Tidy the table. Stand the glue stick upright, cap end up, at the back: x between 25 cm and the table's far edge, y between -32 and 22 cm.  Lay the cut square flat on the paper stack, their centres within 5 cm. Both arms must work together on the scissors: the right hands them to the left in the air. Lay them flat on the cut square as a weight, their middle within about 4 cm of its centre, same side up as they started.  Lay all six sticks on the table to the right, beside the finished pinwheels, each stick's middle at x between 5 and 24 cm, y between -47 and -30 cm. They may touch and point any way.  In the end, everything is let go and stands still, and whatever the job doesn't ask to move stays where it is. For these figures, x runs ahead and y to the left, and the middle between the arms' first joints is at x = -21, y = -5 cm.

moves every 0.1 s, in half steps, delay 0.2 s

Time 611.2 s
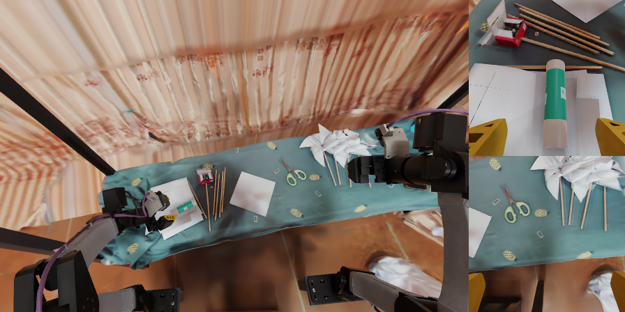C560 R586627319498588548600499507093 L441689312568560543551504414063

L518490493501506488500
L512492494499504492500
L508496496499502494500
L505500496
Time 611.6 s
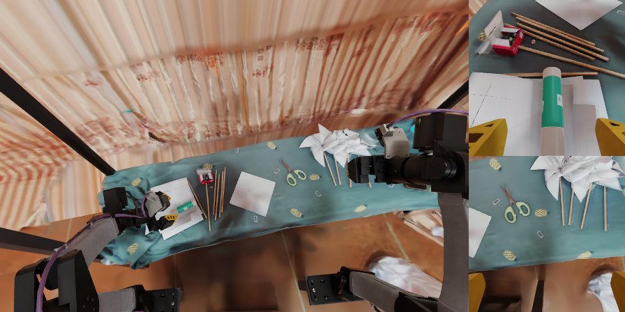C560 R586627319498588548600499507093 L443687311572556542548504412063

L502502497
L500504497
L500504497
hold
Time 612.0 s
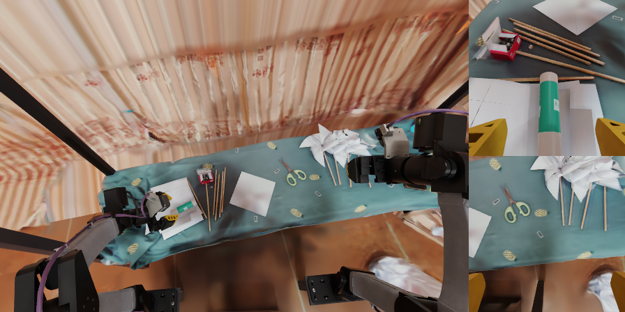C560 R586627319498588548600499507093 L444687311573555541547503412063

hold
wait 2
L507520508499500502492
L515540514499500502492
L515548516499500502492
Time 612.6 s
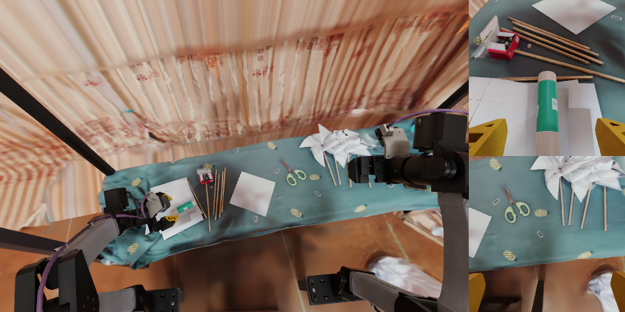C560 R586627319498588548600499507093 L444687311573555541547502412060

L509544522503498502495
L498532526506496505495
L493528522508496506500
L492524517506496505500
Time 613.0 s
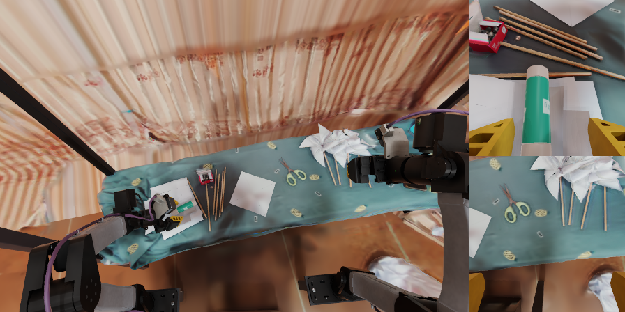C560 R586627319498588548600499507093 L447695311575555537545499411050

L492520514506496505500
L492518514505496506500
L493516512504496505500
L493512512504496505500
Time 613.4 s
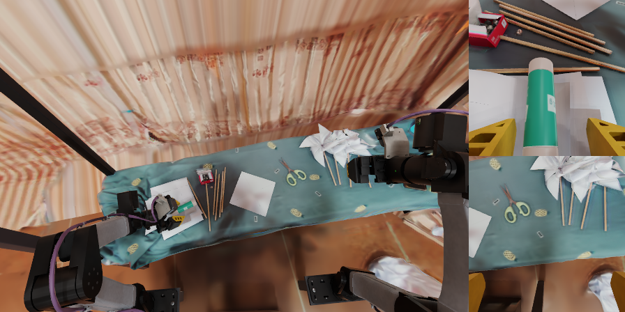C560 R586627319498588548600499507093 L447699312575554539546500411049

L493508510504496505500
L493506510502496504500
L494504508501496506500
L494504508501496506500
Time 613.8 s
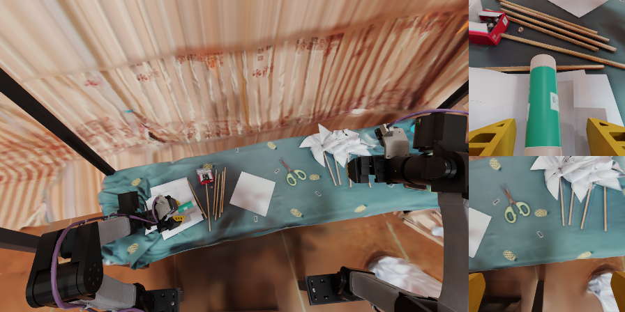C560 R586627319498588548600499507093 L447699312575554539546501411049

L494504508501498506500
L492504507
L494504505
L494502505
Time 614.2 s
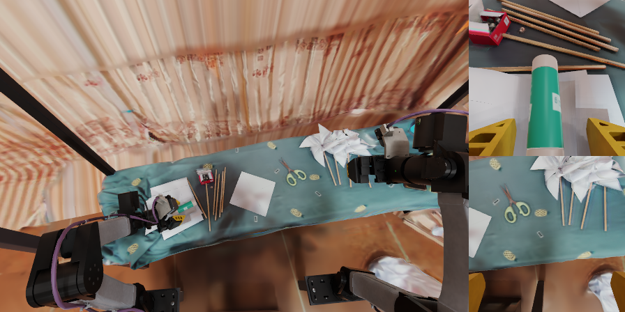C560 R586627319498588548600499507093 L447700312574554540547501412049

L496500505
L498500503
L498498503
L499498504
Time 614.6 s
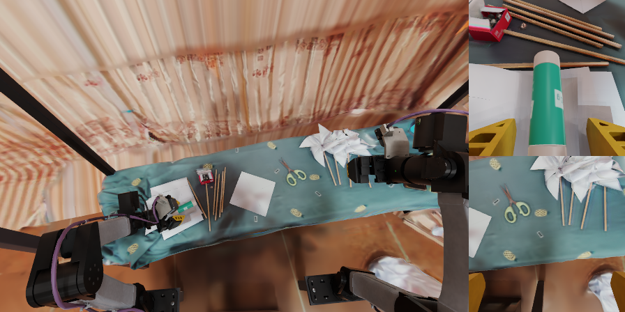C560 R586627319498588548600499507093 L447700313573555540547502412049

L499498504
L499498504
L499498504
L499498504
L499498502
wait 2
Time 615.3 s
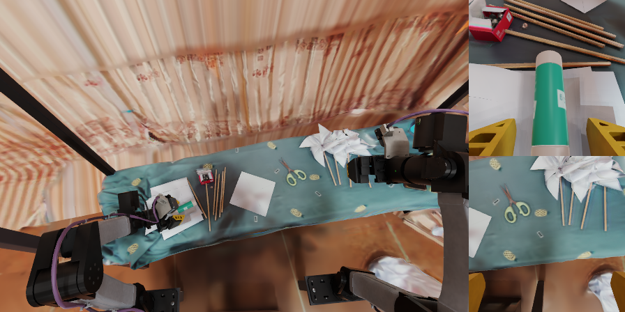C560 R586627319498588548600499507093 L446700313573556540547502412049

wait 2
L501500498500500500463
L501500498500500500463
L501500498500500500480
L501500498500500500490
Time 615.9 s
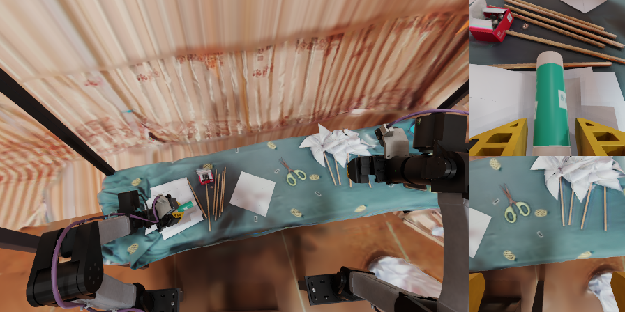C560 R586627319498588548600499507093 L446700313573555540547502412023

L501500498500500500490
L501500498500500500490
L501470498498502509490
L498440499500506517490
L491414518499516542490
L484402535496524562490
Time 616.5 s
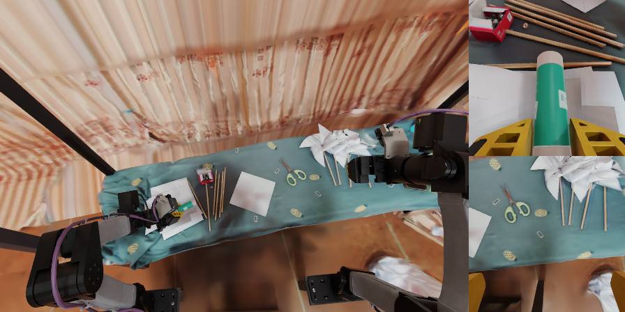C560 R586627319498588548600499507093 L446699313572557540547503412023

L476428542488528576490
L467460530478528583490
L459488522471526588490
L452508521469526592490
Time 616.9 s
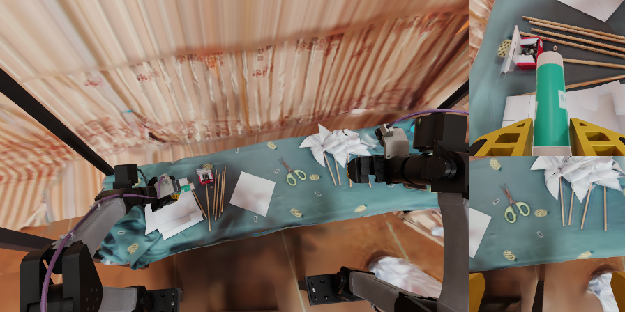C560 R586627319498588548600499507093 L445681326558572539533523408023

L444516525471526596490
L439512532474528595490
L434514541477528598490
L431518546478528599490
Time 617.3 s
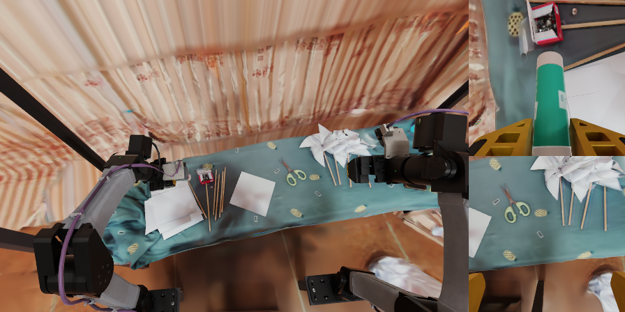C560 R586627319498588548600499507093 L441678339522594527506526404023

L428526549478528599490
L426530552481528598490
L430526547483526590490
L433520540485524584490
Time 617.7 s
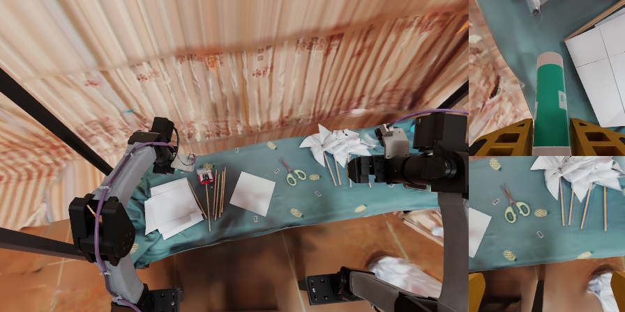C560 R586627319498588548600499507093 L435682351484596522482519403023

L444508528487518568490
L453500520488514556490
L464494505490510540490
L472492494491506528490
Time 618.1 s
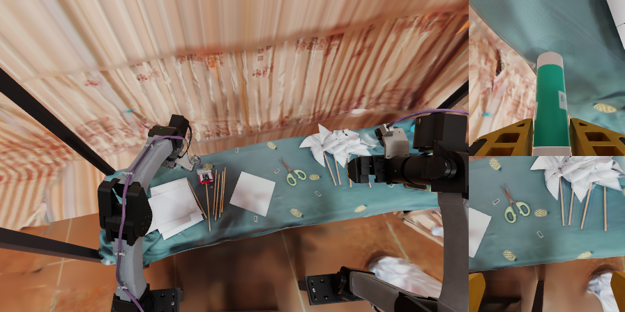C560 R586627319498588548600499507093 L429686359459588522468509406023

L478494489492504521490
L484496488492502517490
L487498488494500515490
L487498488492500514490
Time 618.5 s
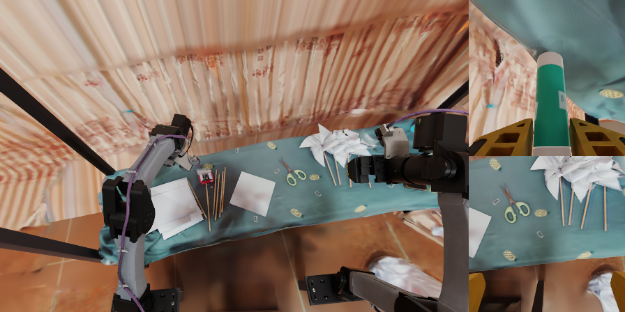C560 R586627319498588548600499507093 L427685360454586522466506406023

L488500489493500512490
L492502491494500508490
L495502496
hold
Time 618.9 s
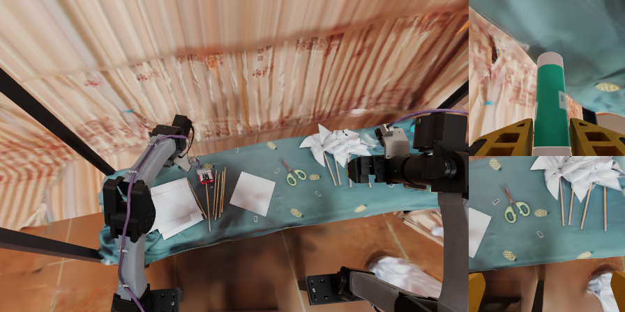C560 R586627319498588548600499507093 L426685359449584520466502406023

hold
hold
hold
L504514501
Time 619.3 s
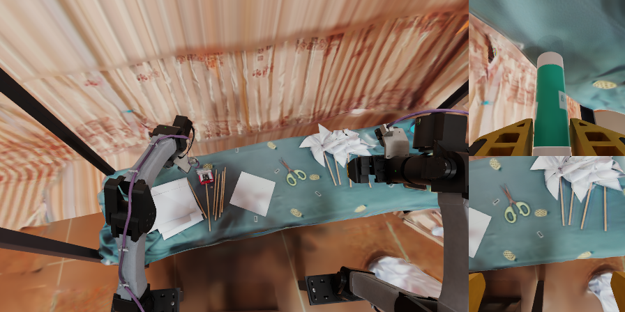C560 R586627319498588548600499507093 L426685358448583520465500406023

L506528499
L506538499
L506544499
L505544504
L504540505
L502530507507498498490
L502522507507498498490
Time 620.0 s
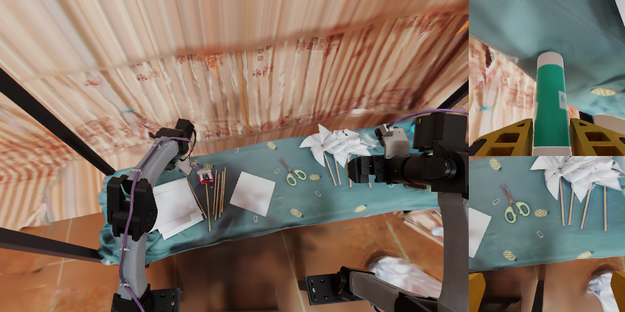C560 R586627319498588548600499507093 L426690357448583518465498406024

L502518507507498498527
L502518507505498496527
L502516507505498496518
L502516504
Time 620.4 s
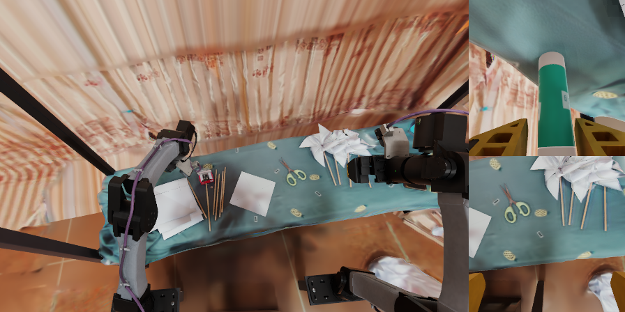C560 R586627319498588548600499507093 L426691358447583519465499406048

L500514503
L502510501
L517480498
L532454491
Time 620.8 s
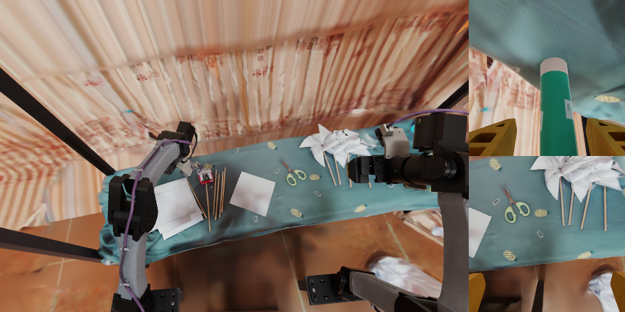C560 R586627319498588548600499507093 L426692358447583520465500406049

L554422481502492494507
L573394472504486491507
L582406461511466478500
L582436447512446467500
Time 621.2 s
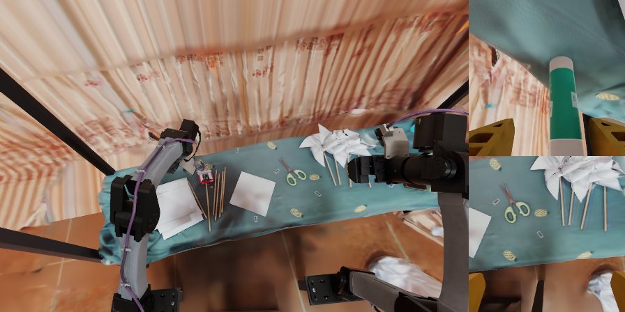C560 R586627319498588548600499507093 L433684359449583523466506406055

L577468438512432457500
L576480442513424452500
L585492444514418451500
L594494448516416449500
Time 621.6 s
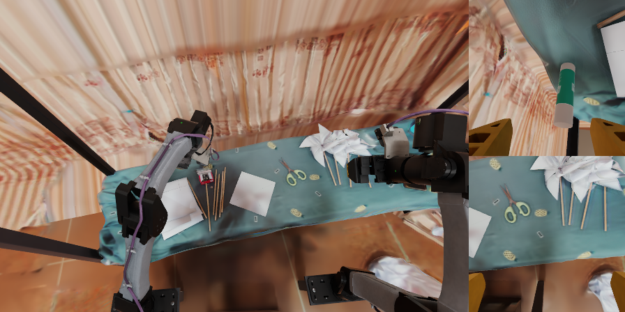C560 R586627319498588548600499507093 L446676356457587522492521403055

L607506447512414451500
L615516446509412452500
L628532446503408452500
L637546440496406455500
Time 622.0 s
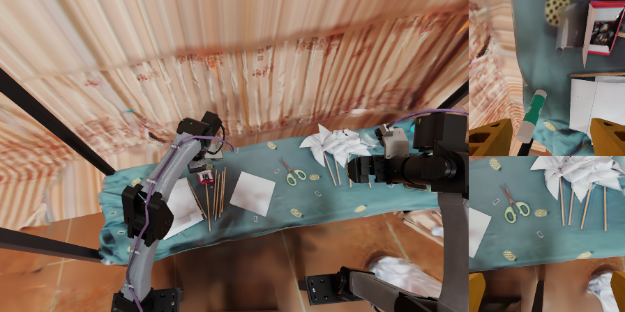C560 R586627319498588548600499507093 L461676351470593519534529410055

L642554441491406456496
L642558441487408458500
L624548445484416461500
L608538453486424465500
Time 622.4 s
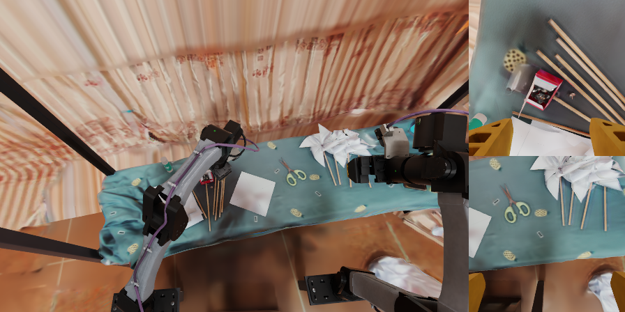C560 R586627319498588548600499507093 L483686344483598510571519432052

L579520464489440472500
L564510478494452475500
L544500491497468480500
L531496496499480484500
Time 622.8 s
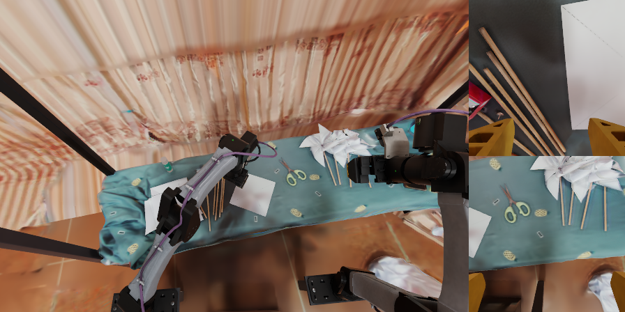C560 R586627319498588548600499507093 L495693338492600501589507456052

L521494496497490488500
L516496495497494490500
L515494494496496492500
L514494495496498492500
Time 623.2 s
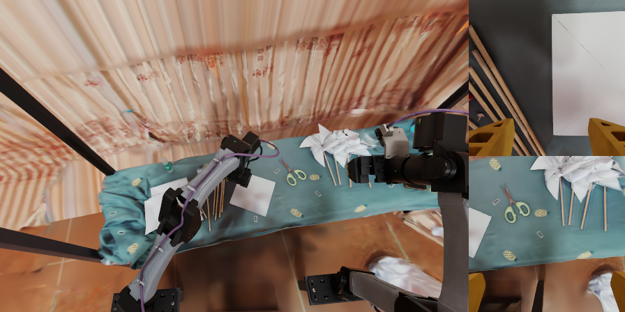C560 R586627319498588548600499507093 L498693338496600501593505463052

L511494496498498493500
L510494497
L506494499
L504494501
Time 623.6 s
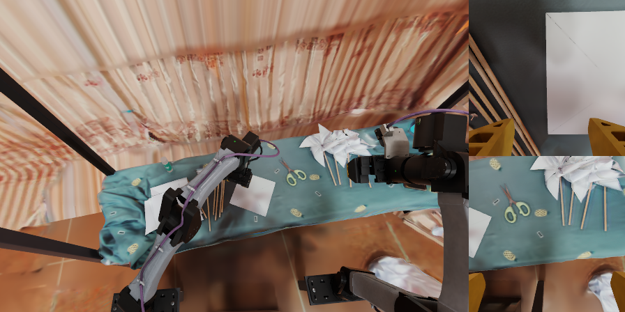C560 R586627319498588548600499507093 L499693338498600499593502464052

L502494501
L502496501
hold
hold
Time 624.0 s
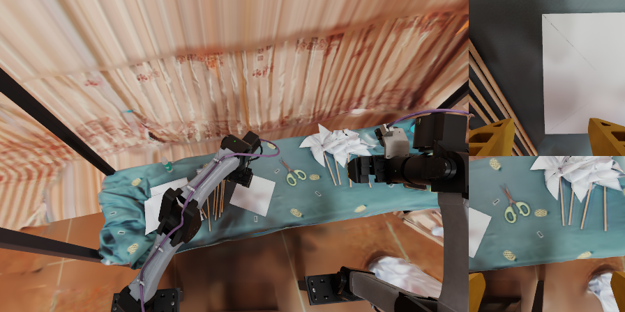C560 R586627319498588548600499507093 L499693338499600500593501464052

hold
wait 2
R491520508496496499500 L497524500499500502490
R483538520492492497500 L494546501499500502490
R466578539484484495495 L494566501499500502488
